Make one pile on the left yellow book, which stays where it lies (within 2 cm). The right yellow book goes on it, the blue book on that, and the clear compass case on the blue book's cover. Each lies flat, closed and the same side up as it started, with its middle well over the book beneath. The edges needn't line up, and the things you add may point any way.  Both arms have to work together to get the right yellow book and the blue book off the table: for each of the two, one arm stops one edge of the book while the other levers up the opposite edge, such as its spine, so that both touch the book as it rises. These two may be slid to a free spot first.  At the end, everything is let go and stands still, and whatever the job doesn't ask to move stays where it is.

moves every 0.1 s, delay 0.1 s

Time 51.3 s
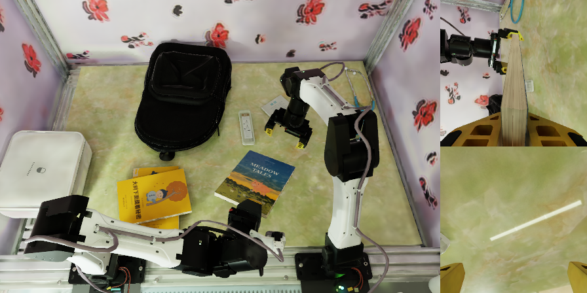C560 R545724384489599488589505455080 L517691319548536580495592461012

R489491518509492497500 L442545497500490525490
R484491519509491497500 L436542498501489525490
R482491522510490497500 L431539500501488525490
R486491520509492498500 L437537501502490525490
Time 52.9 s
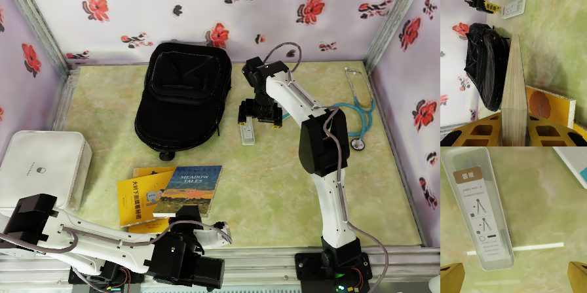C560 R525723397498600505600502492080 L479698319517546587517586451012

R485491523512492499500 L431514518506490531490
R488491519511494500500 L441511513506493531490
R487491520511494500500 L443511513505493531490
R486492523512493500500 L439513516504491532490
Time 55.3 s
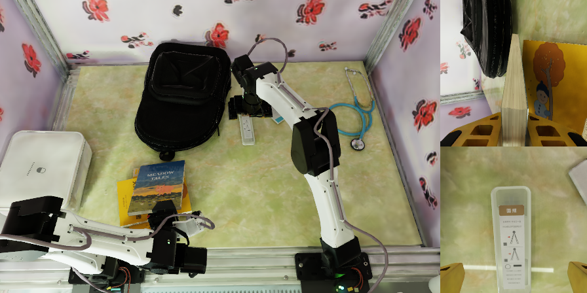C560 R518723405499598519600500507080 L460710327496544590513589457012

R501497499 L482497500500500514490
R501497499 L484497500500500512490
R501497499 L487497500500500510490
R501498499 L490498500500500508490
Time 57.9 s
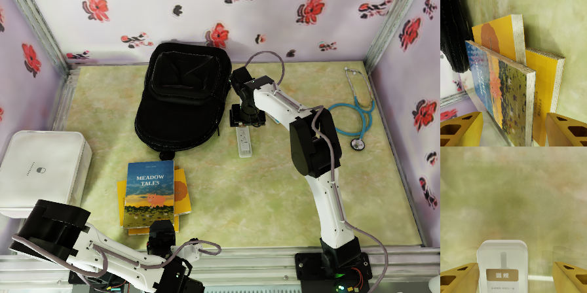C560 R516733405496597522600502508054 L459719310494560580501580440048

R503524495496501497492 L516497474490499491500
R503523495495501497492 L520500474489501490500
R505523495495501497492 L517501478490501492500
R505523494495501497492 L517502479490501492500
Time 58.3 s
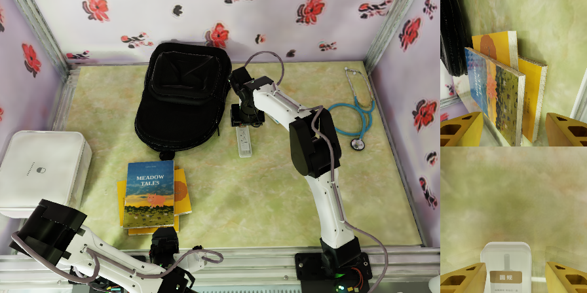C560 R515733405496597523600502508043 L463716304500563577506577437048

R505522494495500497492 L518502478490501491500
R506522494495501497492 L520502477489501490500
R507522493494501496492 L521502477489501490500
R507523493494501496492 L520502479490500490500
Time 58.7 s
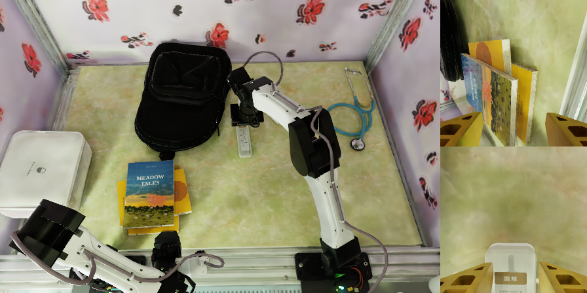C560 R515733406495597524600503508032 L465716301504566575507575434048

R507523493494500496492 L519502479490501491500
R506523492494500497492 L518503480490501491500
R505523492494499497492 L518503480490501491500
R504523491493499497492 L518503480490501491500
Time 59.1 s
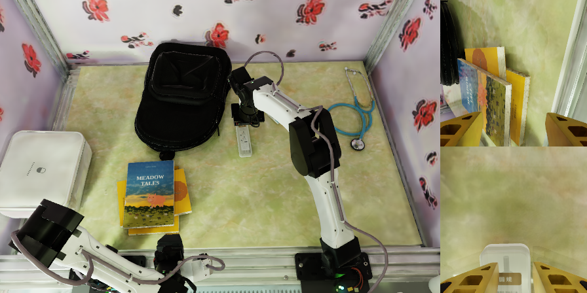C560 R516733406496597525600502507023 L467715299507567574508573432048

R503523491493499497492 L517502481491501492500
R502523490493499498492 L515502483491500493500
R502523490493499498493 L513502485492500494500
R501523490493499499494 L512503486492500494500
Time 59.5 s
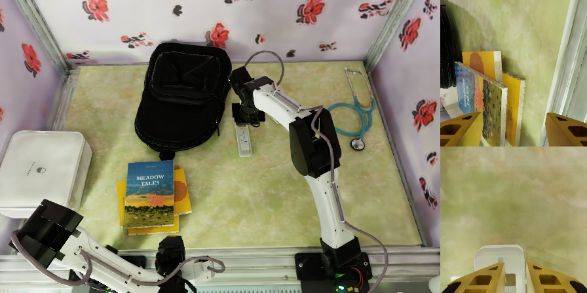C560 R516733407498597525600500507012 L469715298509568572509572431048

R501523490492499499495 L512503486492500494500
R501523489492499499495 L512503486492500494500
R501523489492499499500 L511502488494500495500
R500523489492498500500 L507502492496500496500
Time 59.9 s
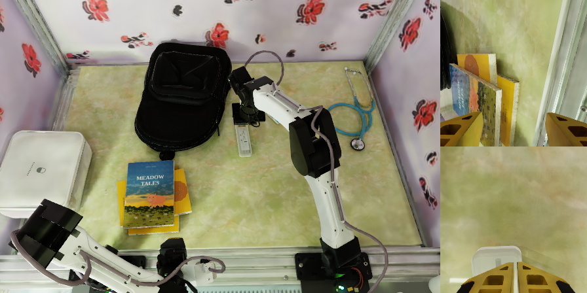C560 R517733407499597526600499506000 L470715296511570570511570429048

R500523489492498500500 L503501496
R500523489492498500500
R500523489492499499500
R500523489492499499500
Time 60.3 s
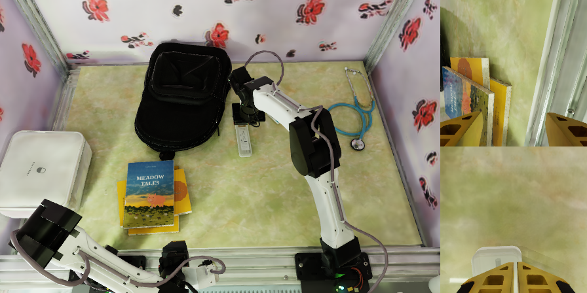C560 R517733407499597526600499506000 L472716294513572568513566426048

R500523489492499499500
R499501493492498500500
R498480496492498500500
R496476492493498500540
R496472487495499501540
R496480476496499501540
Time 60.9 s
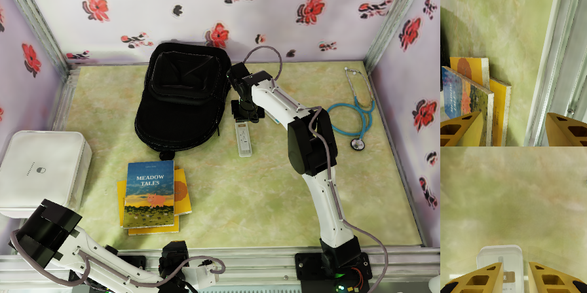C560 R517730407501597522600498506028 L472716294513573568513566426048

R494482471497499502537
R490483468499499503528
R485480472502499505510
R484486480504499506500
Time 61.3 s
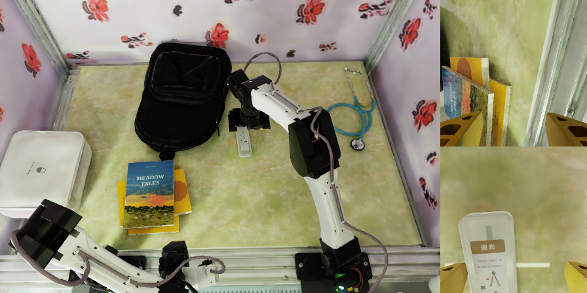C560 R518732398504599515600495507075 L472716294513573568513566426048

R486492489504499506500
R487496499506500507500
R488495506507500507500
R487494508507500507500
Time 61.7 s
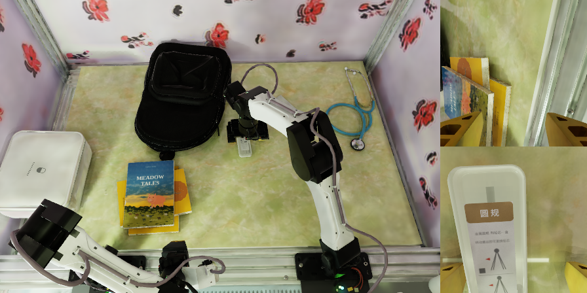C560 R518737392505599514600494507075 L472716294513573568513566426048

R487495508505499506500
R488499507504499506500
R489501505503499505500
R490504503503499505500
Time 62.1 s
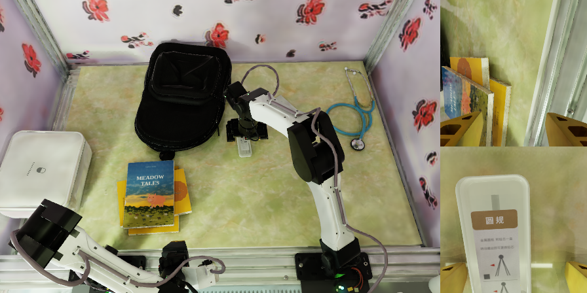C560 R517737393503599517600496507075 L472716294513573568513566426048

R491507502502499504500
R491508502502499504495
R491509502501499503495
R492507502501499503492
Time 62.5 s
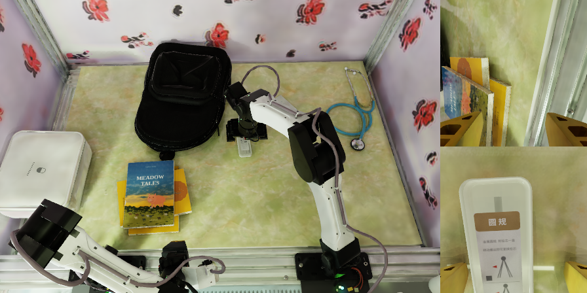C560 R516737393502598518600497507074 L472716294513573568513566426048

R493506501501499502492
R494506501500500502492
R496505501500500501492
R497505501500500501492
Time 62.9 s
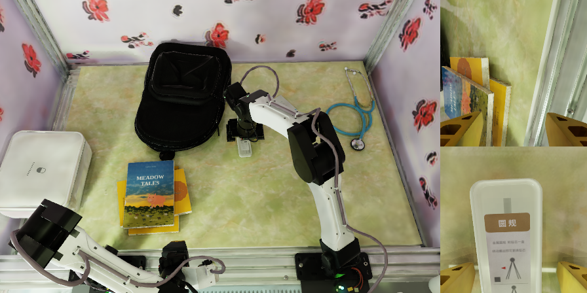C560 R515737393500598519600499508061 L472716294513573568513566426048

R498505500500500501492
R498505500499500501492
R499505499499500500492
R500505499499500500492
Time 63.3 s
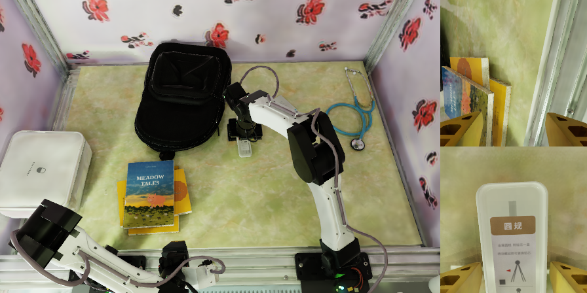C560 R514737394499598520600500508051 L472716294513573568513566426048

R500505499499500500492
R501505499499500500492
R501505498498500500492
R500505498498500500492
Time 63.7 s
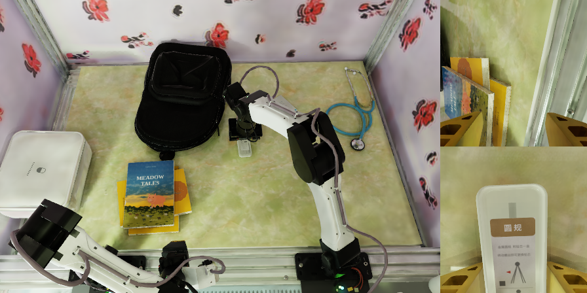C560 R514737394499598520600500507042 L472716294513572568513566426048

R500505498498500500495
R499490497498500500495
R499475496498500500506
R495470484499497500500
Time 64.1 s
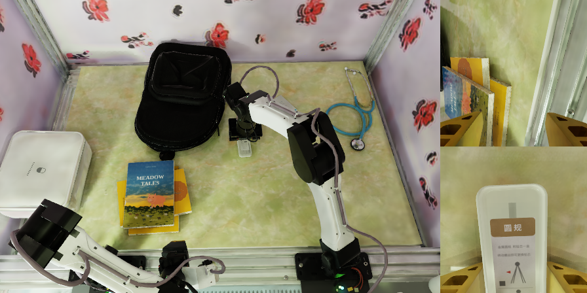C560 R514737394499598520600500507041 L472716294513572568513566426048

R492466471500494501500
R489464465502492502500
R484460459503489503500
R479456463506489504500
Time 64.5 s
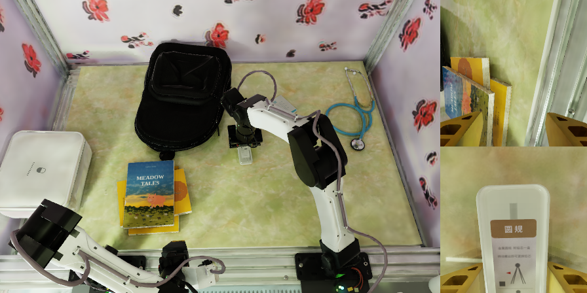C560 R514736385501599516599497512041 L472716294513572568513566427048

R476454465507488506500
R481458479507491506500
R478459481507491506500
R475461479507491506500
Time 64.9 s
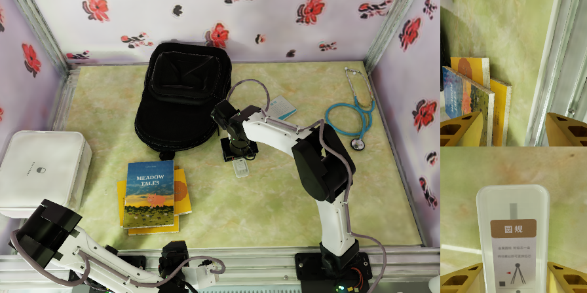C560 R508732373499599516597497522041 L472716294513572568513566427048

R472462471507489506500
R476463478507491506500
R474462481507492506500
R473463482507492506500
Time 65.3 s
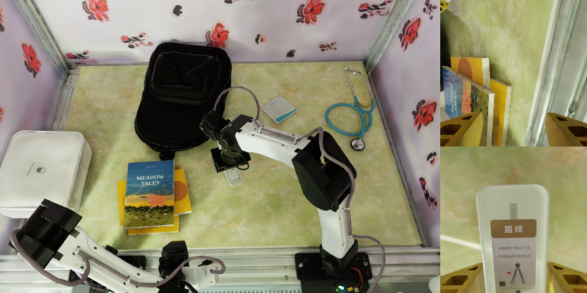C560 R501729364496599516594498533041 L472716294513572568513566427048

R468462478507491506500
R472462484507492507500
R470460486507492507500
R466459489508492507500
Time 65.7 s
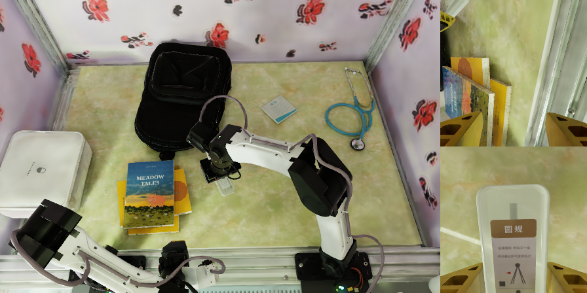C560 R493729356494599516591498542041 L472716294513572568513566427048

R459457486508491508500
R466462489507492507500
R468469488505492505500
R468474490505492504500
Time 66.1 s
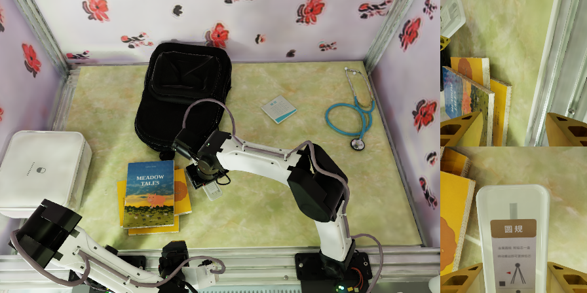C560 R483724350488597519586501551041 L472716294513572568513566427048

R460476488505490504500
R468479489504491503500
R467480489504490503500
R466480491504489502500
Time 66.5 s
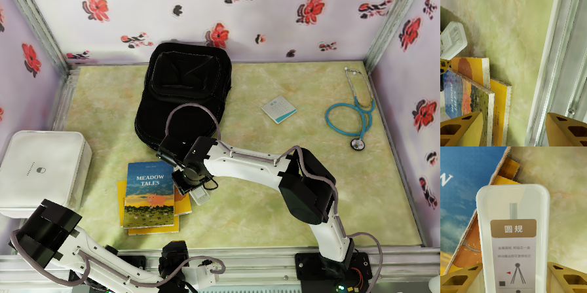C560 R473723346484597520582502557041 L472716294513572568513566427048

R458479490505487503500
R467480492505489503500
R467481491505487502500
R465481493505486502500
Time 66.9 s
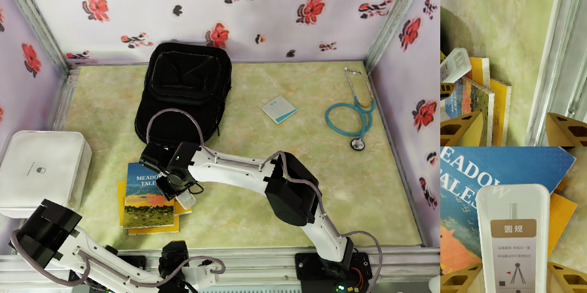C560 R462723342482596519576502565041 L472716294513572568513566427048

R457481494505484503500
R468482493505486503500
R473483493504486502500
R476483495504486502500
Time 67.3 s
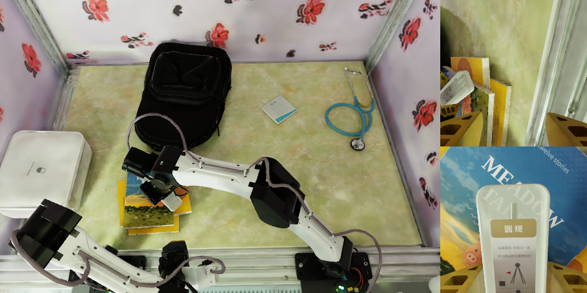C560 R452724340479596519568501573041 L472716294513572568513566427048

R475481498504487503500
R483488497501490501500
R491493495499493499500
R494496496498495499500
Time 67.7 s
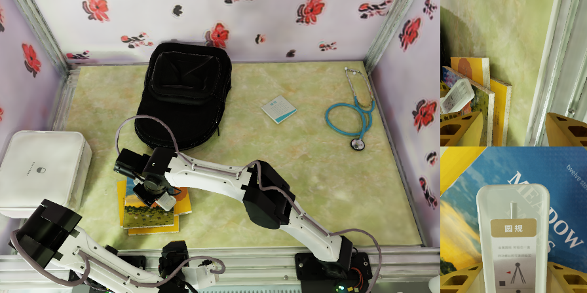C560 R447724340478596519562499578041 L472716294513572568513567427048

R495498496498495499500
R496498496498496499500
R496499496497496498500
R497500496496496498500
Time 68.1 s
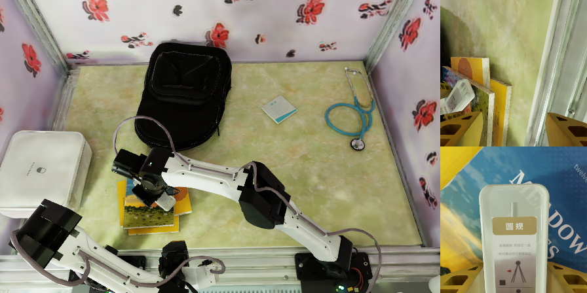C560 R446726340480596518561498579041 L472716294513572568513567427048

R497502496496497498500
R497502496496497498500
R497503496496497498500
R498503496497497499500
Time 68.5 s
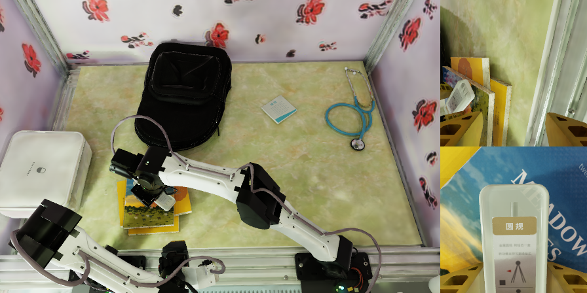C560 R446727340483597517561497580041 L472716294513572568513567427048

R499503495497497499500
R499503495497497500500
R499503495497497500500
R499503495497497499500
R499503495497497500500
R499503495497497500500
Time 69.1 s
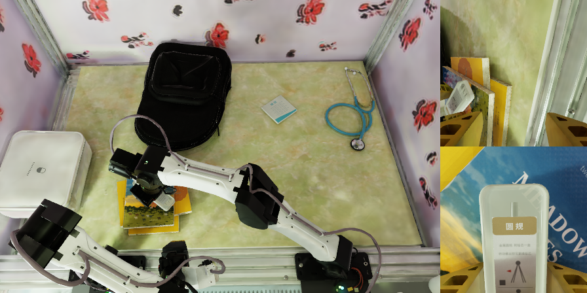C560 R446727340483597517560497580041 L472716294513572568513567427048

R500503496497498499500
R500502496498498499500
R500502496
R500502497
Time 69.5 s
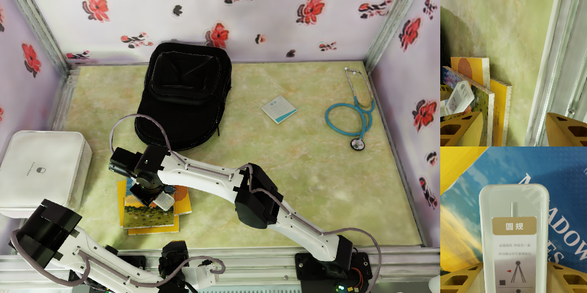C560 R445727340482597515560498580041 L472716294513572568513567427048

R500502497
R501500498499499500531
R501498499499499500531
R501497499499499500518
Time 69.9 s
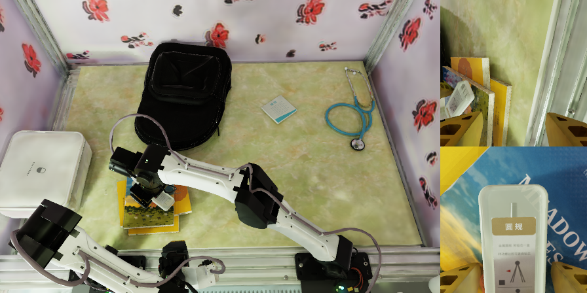C560 R445727341482597515559498581053 L472716294513572568513567427048

R501496497
R501488496501500502500
R502480497503500503500
R506466496505500505500
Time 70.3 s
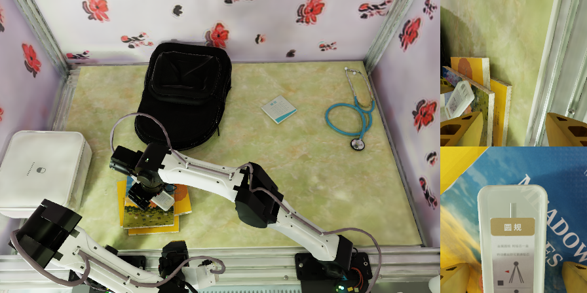C560 R445727341482597514559500581071 L472716294513572568513567427048

R510451494506500507500
R524438495507500508500
R533424499509501511500
R522425505509501513500
